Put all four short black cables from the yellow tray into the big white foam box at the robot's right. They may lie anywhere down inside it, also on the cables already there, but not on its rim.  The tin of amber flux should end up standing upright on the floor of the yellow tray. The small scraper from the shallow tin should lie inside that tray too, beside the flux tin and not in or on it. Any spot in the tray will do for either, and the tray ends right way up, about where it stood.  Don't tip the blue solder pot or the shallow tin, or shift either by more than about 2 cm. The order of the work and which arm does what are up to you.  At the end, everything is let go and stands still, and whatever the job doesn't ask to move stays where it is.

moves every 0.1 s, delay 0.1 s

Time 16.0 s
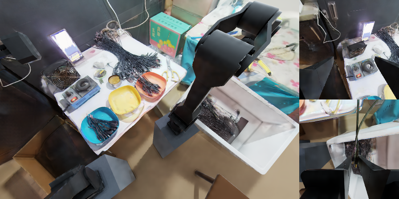C560 R580606340486598514579502561011 L405555320460563567586499551086

R566515486503502503490 L534526522485515499500
R563525487503501503490 L541531527482518499500
R548544489 L545535530479519499500
R534557490 L545534530479519499500
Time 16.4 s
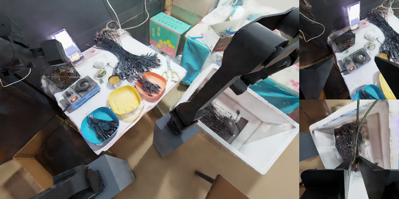C560 R604616334483597519580503560011 L421567330476579557595508529086

R519567493 L545534530479520498500
R512569494 L546534530479520498500
R509570495 L544535529479519499500
R509570494 L544536528479520499500
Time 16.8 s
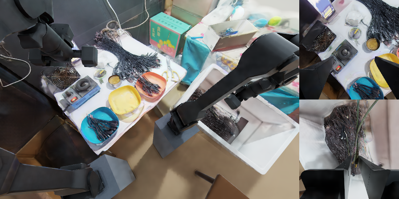C560 R609644332482597519580503560011 L439582342491593535600510500086

R508566495 L539539525480520498500
R507562495 L535541522480519498500
R506549496 L527539517483516499500
R506538497 L521535513486513499500
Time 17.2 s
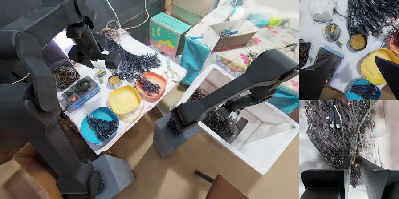C560 R612668329483597519580503559011 L454598351499600510596503472086

R504523498 L513525508491509499500
R503513499 L508517504494506499500
R502505500 L503508502497503500500
L501502501
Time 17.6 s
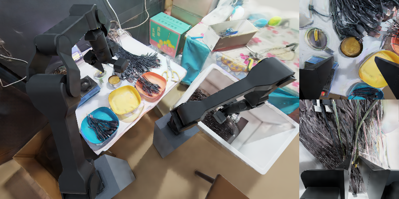C560 R612675329482597519580503559011 L457607353501600500593499463086

hold
hold
hold
R500499500500500500518 L499511504
R500499500500500500518 L499522508499500500500
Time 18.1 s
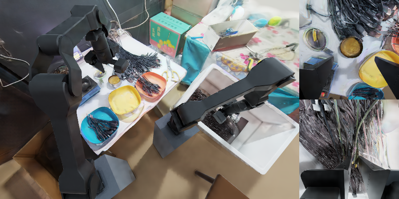C560 R612675329482597519580503560012 L457607354501600500593499463086

R498485501500500499516 L498525508
R496471502 L498523506
R495453504498500499500 L498520503
R493442504 L499520501
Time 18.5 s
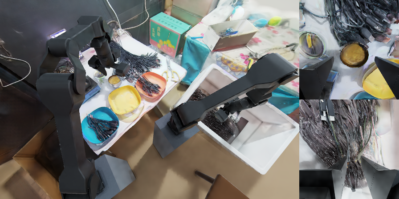C560 R612665330484597518580502560027 L457617356501600499593499463086

R492436505498501498500 L500518500
R491435504498501498500 L500515500
R492435505 L500508500499500500469
R492435504498500499500 L500503500499500500469
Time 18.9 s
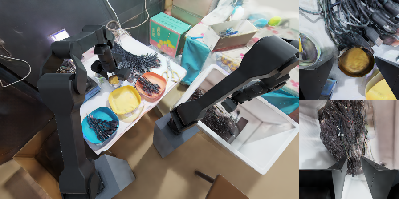C560 R609639332486598515580502560027 L457623356501600499593499463073

R490435507497500499500 L500496500500500500482
R487437509497500498500 L499494500500500500492
R479444516498501498500 L499483500500500500492
R473452522498501498500 L500474501500500500492
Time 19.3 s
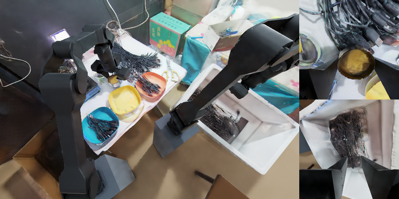C560 R605614336488599512580503560027 L456620356501600499593499463063

R472466524 L500471500
R473477522498500499500 L500472500
R481488516 L500485500
R486493511 L500495501
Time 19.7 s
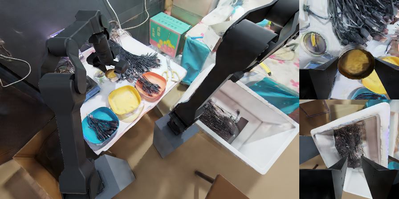C560 R594603346490599509580503559027 L456610356501600498593499464063

R494497505
R498499502
hold
hold
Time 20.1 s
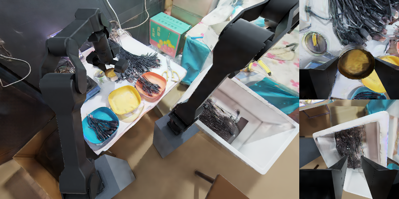C560 R593603347490599509580503560027 L456610356501600498593499464063

R486499505499503501490 L509500484500494500490
R472498511499506501490 L518500469500488500490
R457498517499508501500 L528500452500482500490
R450498519499510501500 L532500443501478500490
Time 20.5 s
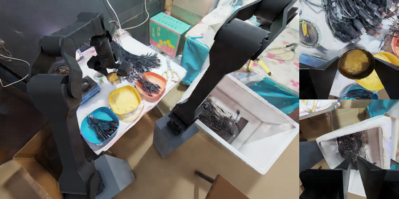C560 R584602351490599508584504554018 L462610345500600498597499476063

R447497520499511501500 L530502445500479500490
R447496520499511501500 L527502452500481500490
R448497520499512501500 L518509468500487500490
R447497520498511502500 L511516479500492500490
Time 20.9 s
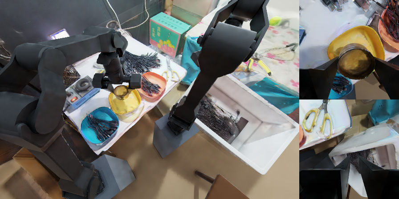C560 R562601359491599508591505541016 L472611325499600498600501503063

R447497521498511502500 L504521491500497500490
R447496521499511501500 L502523497
R448497520499511501500 L501521499
R448497520499511501500 L500520499
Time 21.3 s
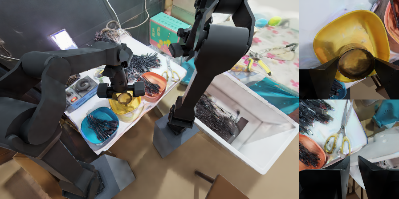C560 R541600368491599507596507527016 L473619323499600498600501505063

R447498518498512501500 L500510500500500500514
R446498517498512501500 L500503500500500500514
R445498515499512502500 L500499500500500500511
R445498512499512502500 L500499500
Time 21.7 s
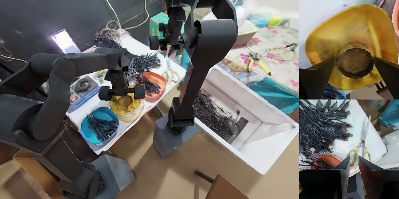C560 R520599375492599506599508511016 L473622323499600498600501505075

R444499509499512502500 L500483500
R444499507499511501500 L500468500
R444500504498511501500 L490452496502499501500
R443500501499511501500 L480447490502498501500
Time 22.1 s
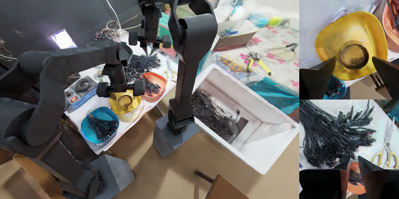C560 R497599378492599506600509496016 L473611323499600498600501505075

R443502497499511501500 L463458481504495501500
R444502494499511501500 L451473473505494502500
R444503491498511502500 L445482471506494503500
R445503489499511502500 L444482471506494503500
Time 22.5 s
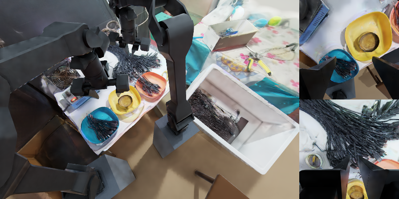C560 R475600377492599506598509480016 L455597314497600505599502513075

R445503488499511502500 L444482470505494503500
R445503488499511501500 L444483470505493503500
R446507489498512501500 L449485473505494503500
R447512488498512501500 L453486475505495502500
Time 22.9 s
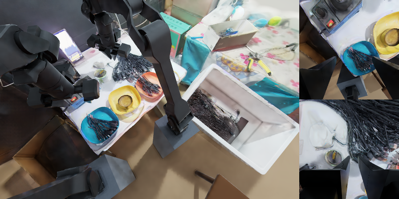C560 R452603372492599507593510466016 L433590303493599513597504522075

R454519490499511502500 L464488480504497502500
R462524491499509501500 L472491484503497501500
R475521495499506501500 L484494491
R483515497499505501500 L489496495
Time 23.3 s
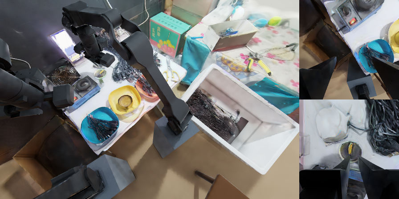C560 R437612368492599506588510454016 L421586296491598517596504527075

R492506499 L496499498
R497501500
hold
hold
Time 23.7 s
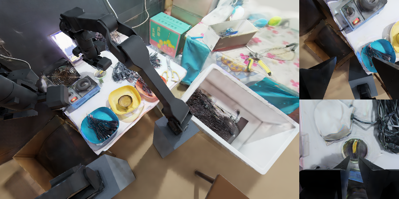C560 R435613368491599507587511452016 L420586296491598517596504527075

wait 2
R499509500500499500500
R499518500
R500520501499499498500
R501517500498499496500
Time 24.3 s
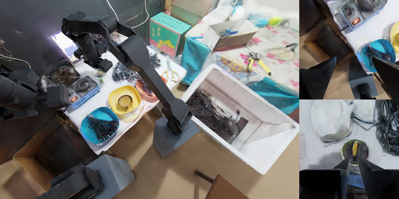C560 R435619368492599506587510453016 L420586296491598517596504526075

R500513500497500496500
R500512500497500496500
R500507501499500498484
R500503500500500499484
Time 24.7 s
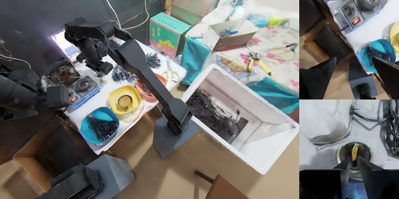C560 R435623368497600502588504453007 L420586296491598517596504526075

R500501500500500500493
R500500500500500500494
R501501500500500500494
R501495500
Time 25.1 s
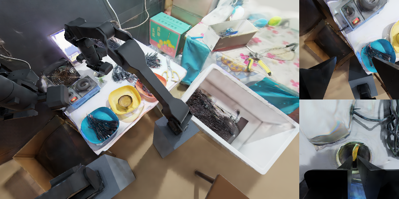C560 R435623368496600503588505453007 L420586296491598517596504526075

R501490499
R501480499502500503494
R502475498505500506494
R504476495504500505494
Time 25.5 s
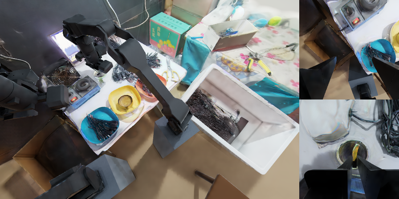C560 R435617368493600505588509453007 L420586296491598517596504526075

R507480493
R505488495
R502495498
hold
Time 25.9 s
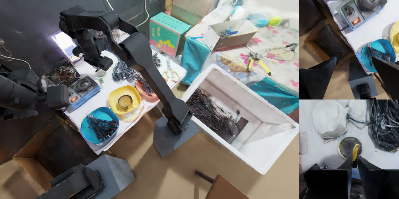C560 R437611366492599507588511453007 L420586296491598517596504526075

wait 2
R512499488498506499494
R524500477496512497494
R538501463493519494494
R545500455491524493494
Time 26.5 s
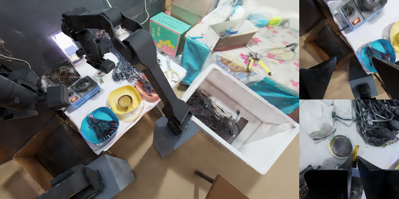C560 R445611357497600503580505441007 L420586296491598517596504526075

R547500453491525493494
R546499454492525493494
R538502461493521494494
R532504467494518494494
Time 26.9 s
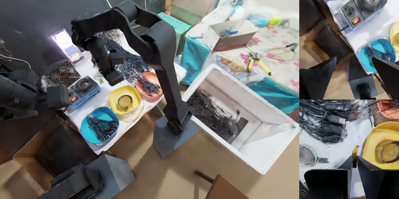C560 R463610339506600492555490417007 L420586296491598517596504526075

R520511479496511497494
R512516487498505499494
R506521494
R503522496
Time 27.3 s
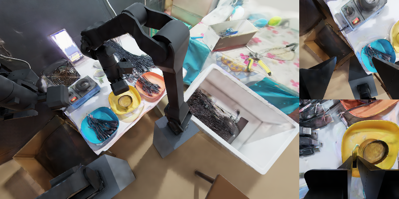C560 R469615333508599488547486413007 L420586296491598517596504526075

R501519498
R501517498
R500510499500500500514
R500503500500500500509
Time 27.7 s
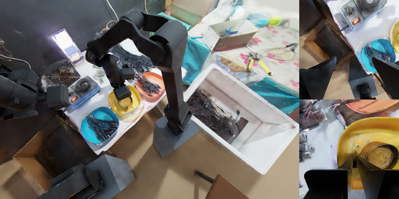C560 R470622332508599488547486413007 L420586296491598517596504526075

R499498500500500500508
R500498500500500500495
R499483502500500500505
R498468503
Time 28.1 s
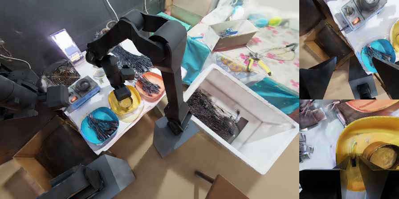C560 R469620332508599488547486413016 L420586296491598517596504526075

R508454508503496502540
R519450512505491503540
R535457518509483505540
R547466522511478506519
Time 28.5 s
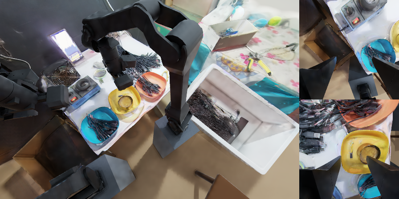C560 R476601336505600494557493418065 L420586296491598517596504526075

R551474522512478505505
R548475521511478505500
R539480516509483504500
R531484514507486504500
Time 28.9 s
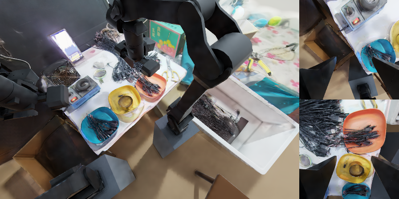C560 R495591345497600509578508438070 L420586296491598517596504526075

R520490508505491503500
R513493505503494502500
R505497502501497501500
R501498501
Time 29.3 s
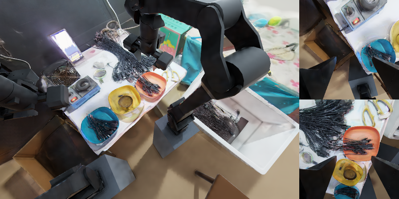C560 R502589348493599513583513446070 L420586296491598517596504526075

hold
hold
hold
hold
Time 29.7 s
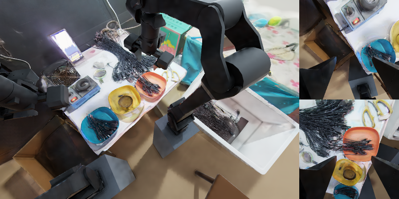C560 R501588348492599513583513446070 L420586296491598517596504526075

hold
hold
hold
hold
